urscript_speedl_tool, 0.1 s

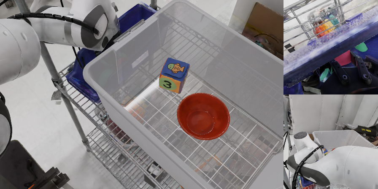R -67 789 596, 23 97 1, 90 -21 38, 49. Camera 829, 0 86 51, 100 0 0

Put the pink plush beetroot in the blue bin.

speedl(in_tool([0.000, 0.000, 0.000, 0.00, 0.00, 0.00]), a=5)
rq_move(230)
